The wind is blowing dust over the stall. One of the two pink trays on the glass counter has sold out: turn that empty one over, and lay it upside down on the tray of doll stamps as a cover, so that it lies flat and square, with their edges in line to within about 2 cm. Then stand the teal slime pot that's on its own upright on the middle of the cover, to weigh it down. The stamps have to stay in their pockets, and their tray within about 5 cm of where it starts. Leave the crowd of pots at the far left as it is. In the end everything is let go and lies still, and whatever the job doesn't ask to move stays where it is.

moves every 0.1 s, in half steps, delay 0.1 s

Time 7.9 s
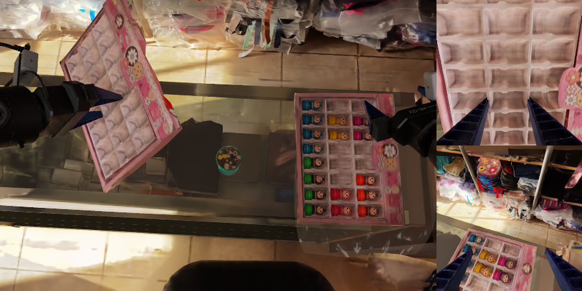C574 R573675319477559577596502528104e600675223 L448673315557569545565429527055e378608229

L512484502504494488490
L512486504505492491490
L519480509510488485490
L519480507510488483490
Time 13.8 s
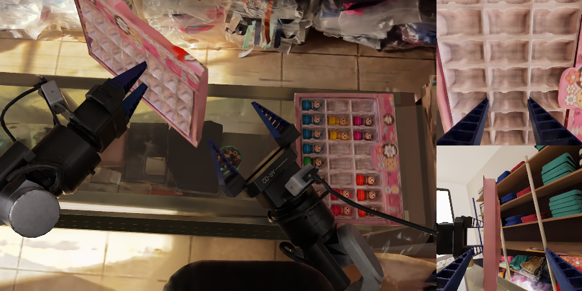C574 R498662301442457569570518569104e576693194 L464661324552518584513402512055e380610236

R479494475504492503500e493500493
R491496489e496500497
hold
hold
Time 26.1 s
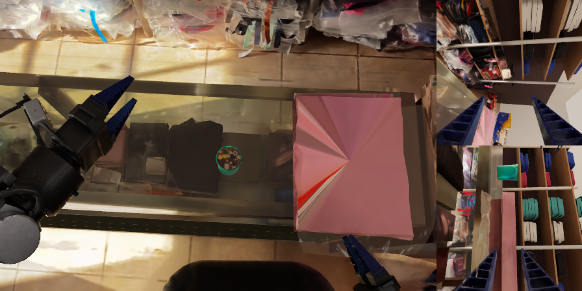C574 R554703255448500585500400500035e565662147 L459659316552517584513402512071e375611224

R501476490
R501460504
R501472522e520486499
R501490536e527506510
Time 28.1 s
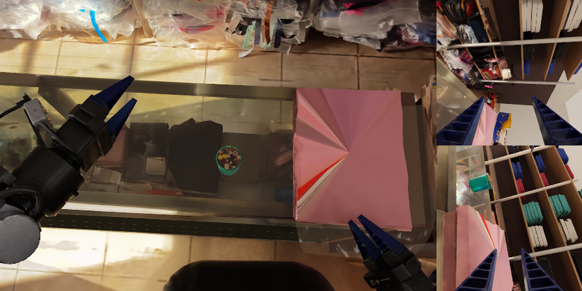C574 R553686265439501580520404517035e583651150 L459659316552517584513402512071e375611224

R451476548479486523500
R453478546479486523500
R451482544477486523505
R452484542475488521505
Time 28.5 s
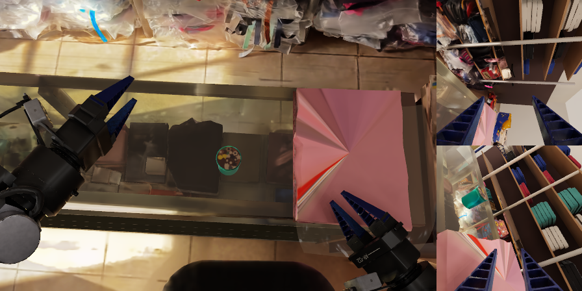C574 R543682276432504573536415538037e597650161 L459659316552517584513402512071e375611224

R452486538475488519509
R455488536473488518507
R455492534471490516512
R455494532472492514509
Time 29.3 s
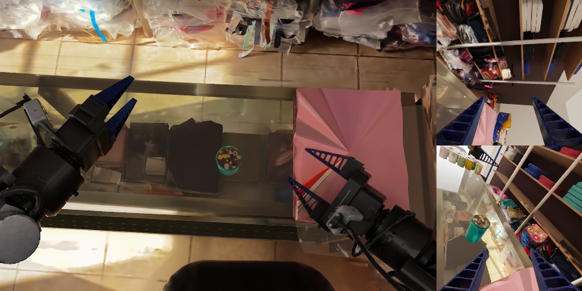C574 R526681289423517561547451573065e616641194 L459659316552517584513402512071e375611224

R460508513467498503511
R460510511465498501508
R463512505466500499507
R465514503468502496500
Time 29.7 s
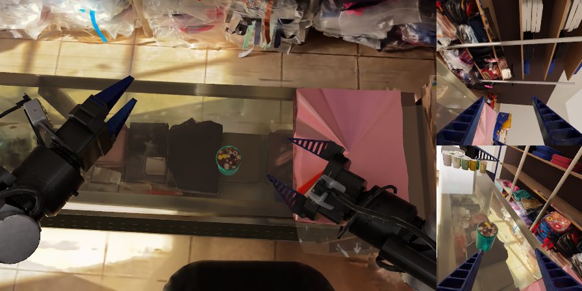C574 R519684292423531555549473583077e618633211 L459659316552517584513402512071e375611224

R466518497469504494500
R468520496467504491500
R471520492471504490500
R477518493477504489500
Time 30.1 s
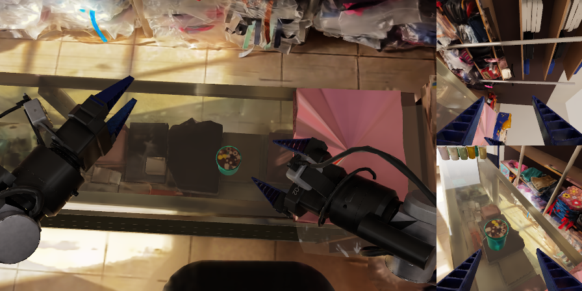C574 R514688292427546550551490585078e617627224 L459659316552517584513402512071e375611224

R479514491483502492500
R485510492489502492500
R489508492491502493500
R489506492491502495500e491498523
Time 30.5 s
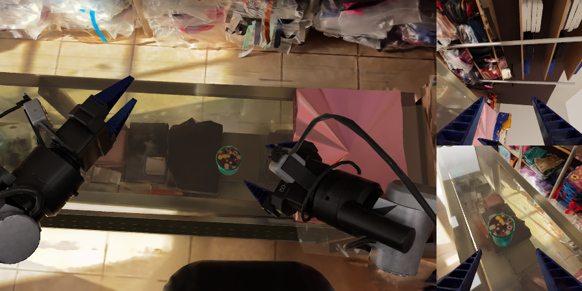C574 R510692290432557546553497584078e614629232 L459659316552517584513402512071e375611224

R491506495493502495500
R493508493493500495500
R491508493493500495500
R493508495495502495500
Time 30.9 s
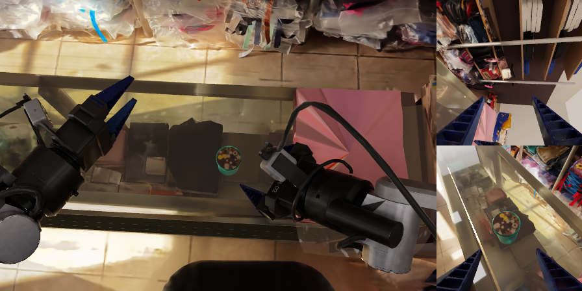C574 R509694289435563543554500584078e613629236 L459659316552517584513402512071e375611224

R494502497
hold
hold
hold
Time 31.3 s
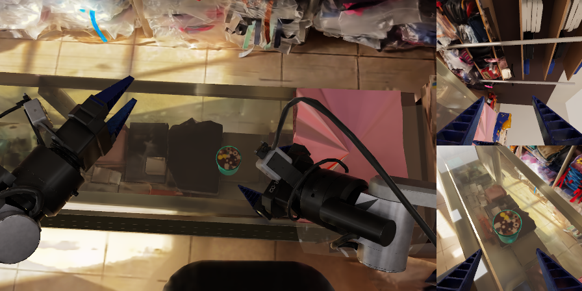C574 R508694289436564542555500583078e611632239 L459659316552517584513402512071e375611224

hold
R478518511
R458536522
R456542524
R464540523
R466540524
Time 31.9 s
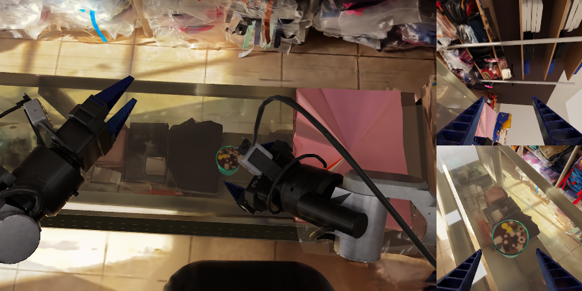C574 R499701293436564542555500584078e606641246 L459659316552517584513402512071e375611224

R477530519
R486520512
R495512507
R497506504
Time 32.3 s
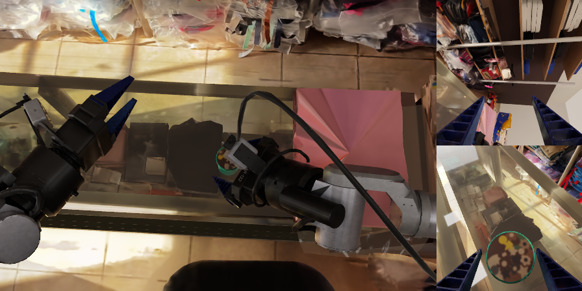C574 R495706296436564542555500584078e602647250 L459659316552517584513402512071e375611224

R502504502500500498460
R502502502500500498460
R502500502500500500467
R502502502500500500485
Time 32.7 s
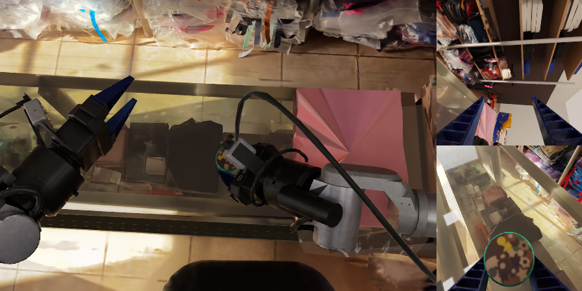C574 R495706296436564542555500584045e601647250 L459659316552517584513402512071e375611224

R502502500500500500488
R502500500500500500488
R502500500500500500488
R500482500
R500464500
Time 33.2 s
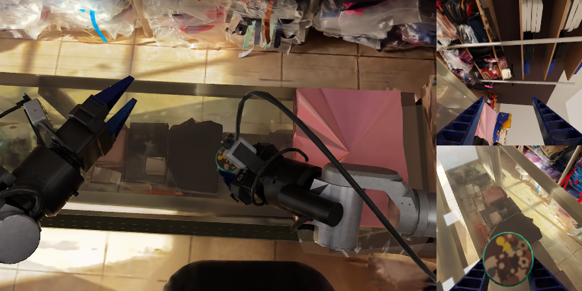C574 R496706296436565541555501584044e602645250 L459659316552517584513402512071e375611224

R501438504
R507426505
R511436506
R514452504
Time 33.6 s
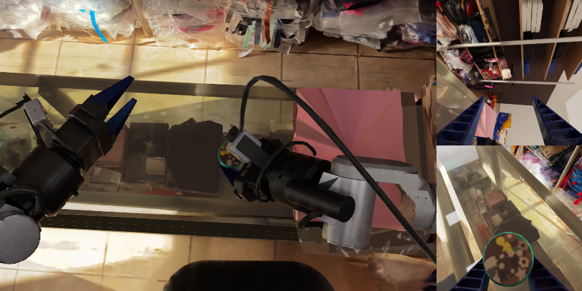C574 R497695296436565541555501583044e603639250 L459659316552517584513402512071e375611224

R506472501
R500486502
R496494499
R496494499
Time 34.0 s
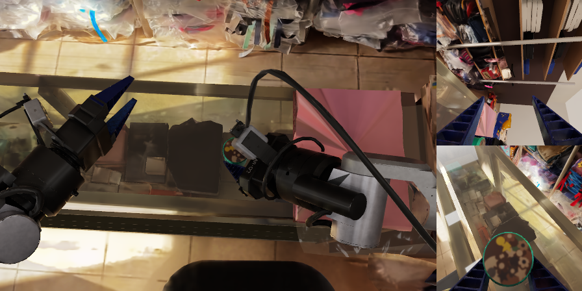C574 R499691296436565542555500583044e605635249 L459659316552517584513402512071e375611224

R496494499
R498494500
R498496502
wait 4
R530498502500506500490
R560496502500512500490
R548500501500508498490
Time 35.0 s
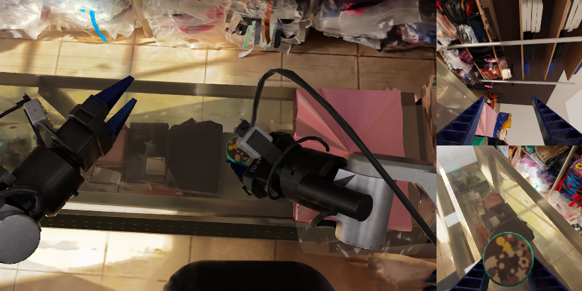C574 R505690297438564545558500581044e607632245 L459659316552517584513402512071e375611224

R546498500500508500490
R563494501500510500490
R574498502498512498490
R542498500498508500490
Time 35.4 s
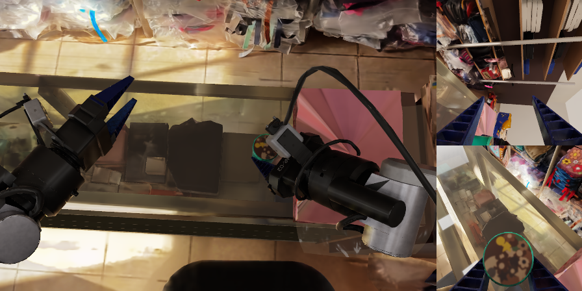C574 R516689297441564549563500577044e612625235 L459659316552517584513402512071e375611224

R544498502500508500490
R561496500500510500490
R576498503500514498490
R544502500500508500490
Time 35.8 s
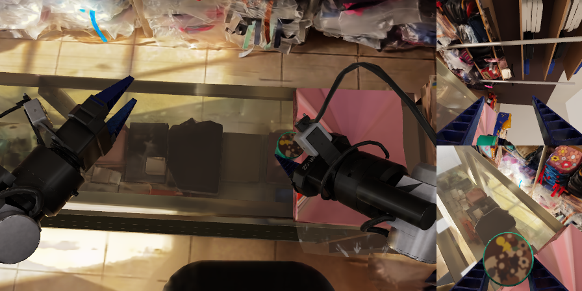C574 R526687298444564552568499574044e615618227 L459659316552517584513402512071e375611224

R545504498498508500490
R563500501498510500490
R578500505498514498490
R548502503498510500490
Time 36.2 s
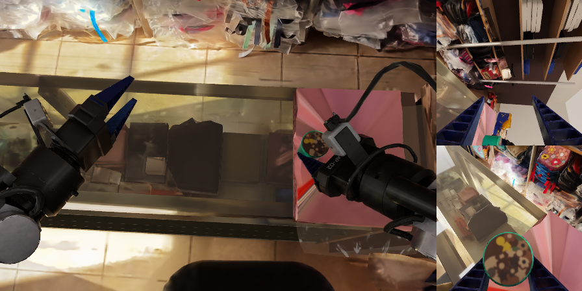C574 R536687298447564556572499569044e615610218 L459659316552517584513402512071e375611224

R548506501498508500490
R564508501500508500490
R568510504498510498490
R554514502498508500490
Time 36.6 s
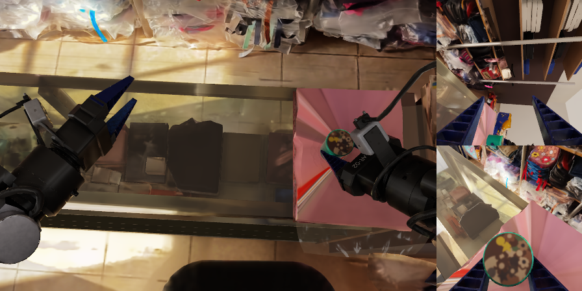C574 R549687299450564559576499565044e613604212 L459659316552517584513402512071e375611224

R546514502
R544520500
R540518502
R524520501
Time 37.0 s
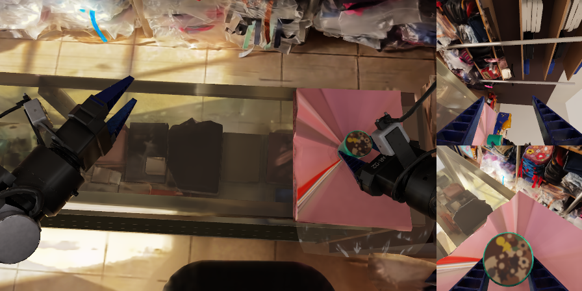C574 R557690299451564559577500564044e613604210 L459659316552517584513402512071e375611224

R510524499
R502520498
R502514498
R502508498498500500533
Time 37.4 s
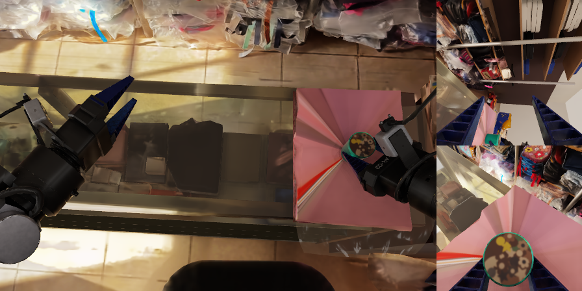C574 R558693300451564559577500564044e614605210 L459659316552517584513402512071e375611224

R502504498498500500533
R502502498500500500523
R503504496498500500505
R503504496
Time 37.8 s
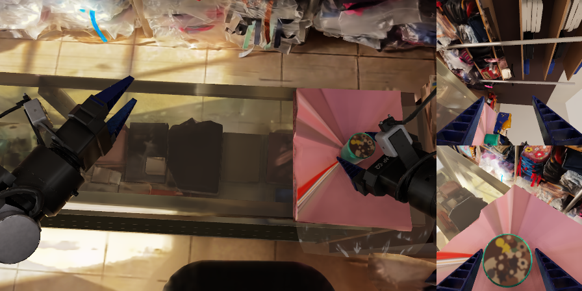C574 R558693300451564559577500564075e614605211 L459659316552517584513402512071e375611224

hold
hold
R508478489
R517458480
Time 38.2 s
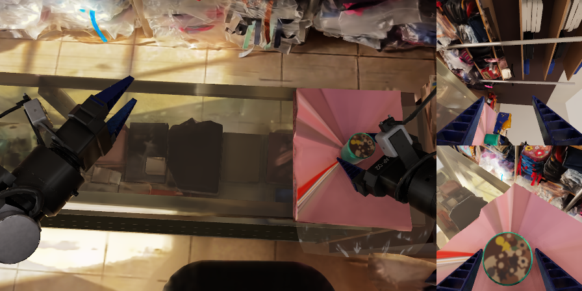C574 R559692299451564559577500564075e613604208 L459659316552517584513402512071e375611224

R522436475
R522424471
R519416476
R515414482
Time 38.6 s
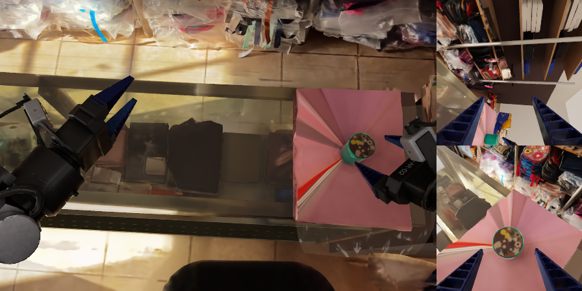C574 R563678293451565558577501564075e611600196 L459659316552517584513402512071e375611224

R507446493
R502482500
hold
hold
